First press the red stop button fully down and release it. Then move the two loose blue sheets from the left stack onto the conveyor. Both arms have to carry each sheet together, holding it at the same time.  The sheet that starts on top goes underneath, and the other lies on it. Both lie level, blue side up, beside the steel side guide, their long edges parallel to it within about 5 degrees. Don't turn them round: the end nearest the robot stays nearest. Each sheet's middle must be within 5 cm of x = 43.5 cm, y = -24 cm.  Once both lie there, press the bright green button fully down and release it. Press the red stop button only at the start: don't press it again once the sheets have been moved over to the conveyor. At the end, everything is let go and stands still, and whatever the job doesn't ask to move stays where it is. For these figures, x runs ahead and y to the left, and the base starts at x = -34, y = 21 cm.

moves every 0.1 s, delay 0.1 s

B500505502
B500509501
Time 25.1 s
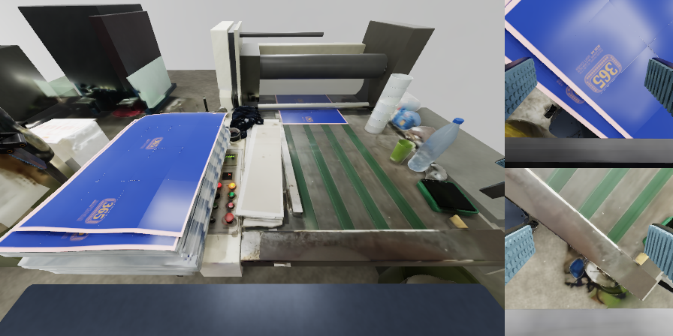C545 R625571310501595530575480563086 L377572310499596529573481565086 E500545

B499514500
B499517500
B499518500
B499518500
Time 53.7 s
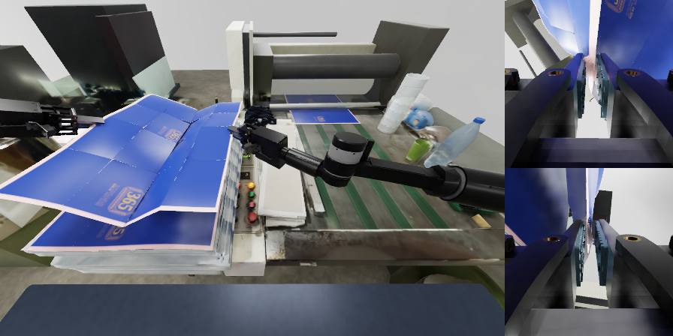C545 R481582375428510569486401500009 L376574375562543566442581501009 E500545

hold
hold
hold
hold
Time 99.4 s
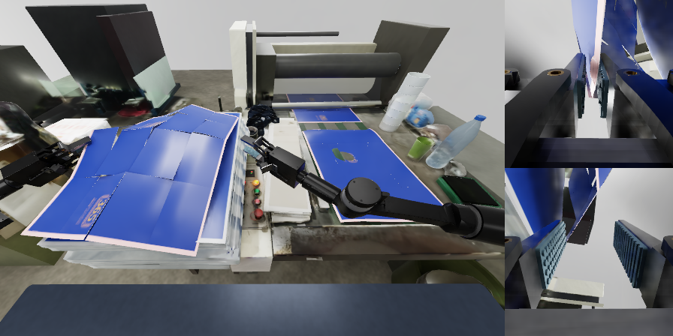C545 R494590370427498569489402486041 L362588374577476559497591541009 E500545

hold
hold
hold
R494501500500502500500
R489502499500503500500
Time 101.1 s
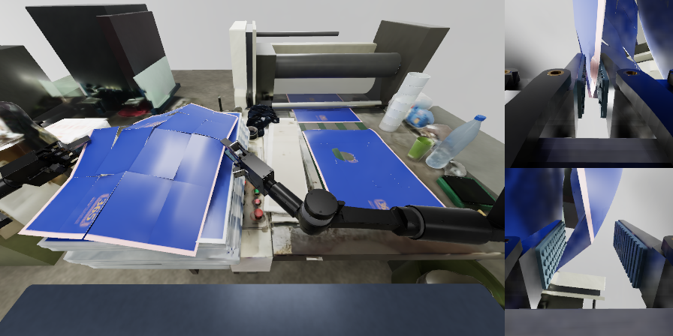C545 R477592370437498577489401488036 L362587374577476559497591541009 E500545

R493501500500500500470
R497500499500500500490
R499500499500500500492
R500500500500500500492
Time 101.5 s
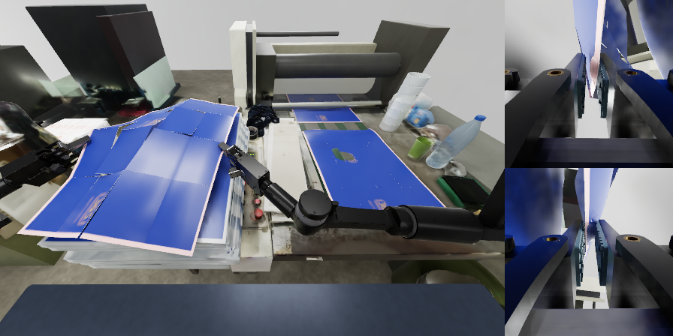C545 R474592370437498577489401488009 L362588374577476559497591541009 E500545

R500498500497499498492 L500497500493499505492
R501496500495499497492 L500494500486499509492
R500494500495498498492 L498492499485499512492
R499496500494498498492 L499494499485500513492
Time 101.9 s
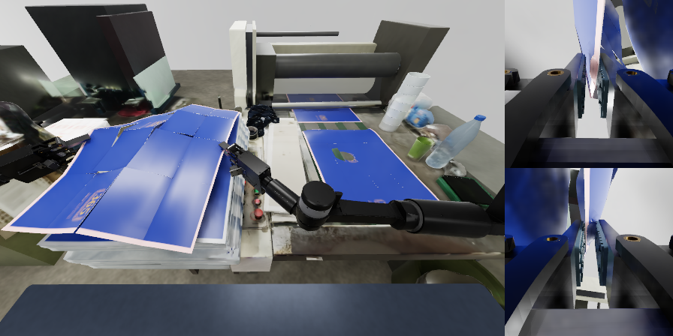C545 R475592370436503577486401493009 L363586374578491562489596528009 E500545

R500496500495498498492 L501494499487500514492
R499495500495498498492 L503495500488500515492
R498495500496499499492 L505494499491500516492
R497494499497499500492 L506493499494500518492
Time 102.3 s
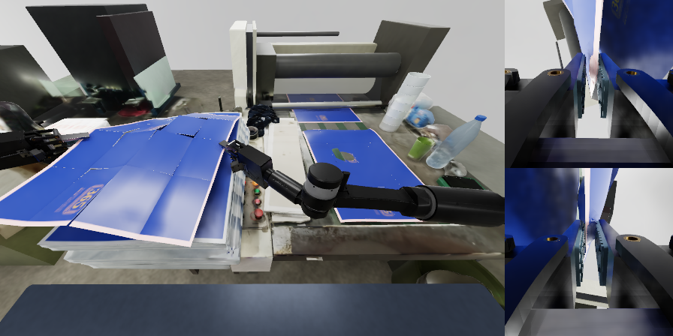C545 R475591371435511575483401500009 L363585374576520561470595507009 E500545

R498497499 L504495500497500511492
R498497499 L504494500501501509492
R499497500 L505495499501500510492
R499496500 L505492500501500510492
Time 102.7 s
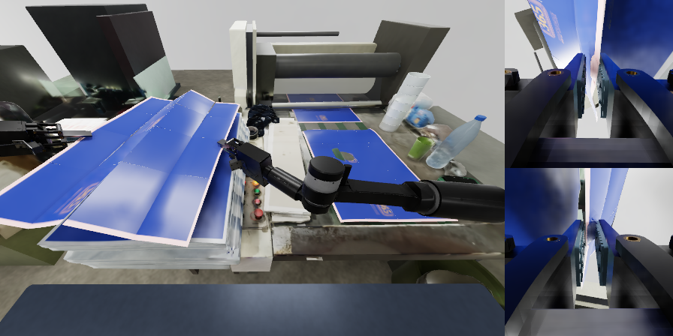C545 R474590370434513574483401502009 L366583374572535560453588504009 E500545

R499496500500500501492 L504494500501500509492
R499498499 L503496500501500505492
R499499499 L502497500
R500499500 L501498500500500501492
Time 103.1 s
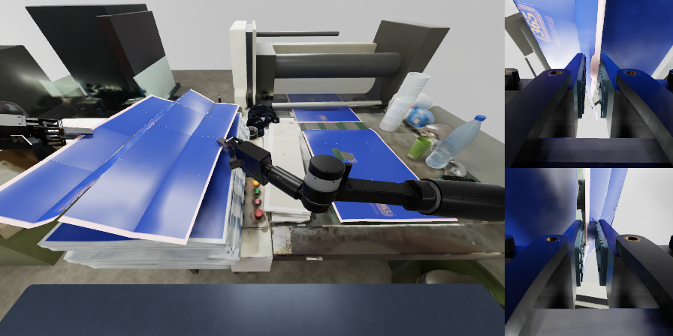C545 R474589370434512574484401502009 L367581374568542560445583505009 E500545

R500493500 L500493500
R500487500 L500487500
R500485500 L500485500
R500485500 L501486500
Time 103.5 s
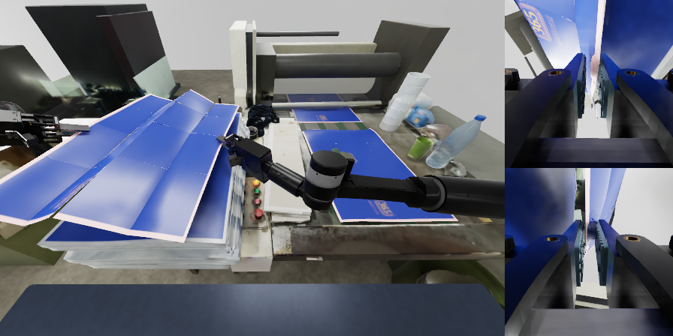C545 R474585370434512574484401502009 L367578374568542560444583504009 E500545

R499491499 L500492500
R500497500 L500497500
hold
hold
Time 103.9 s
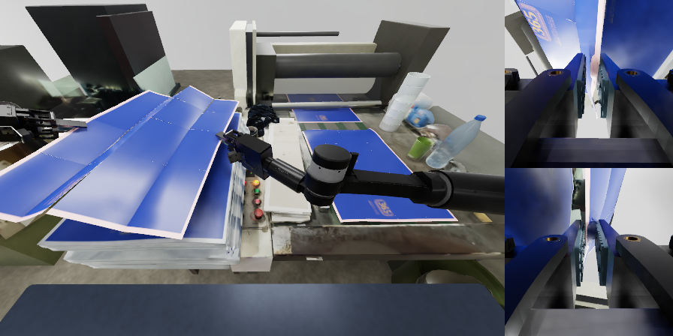C545 R474582370434512574484401502009 L367575374568542560444583505009 E500545

hold
hold
hold
hold
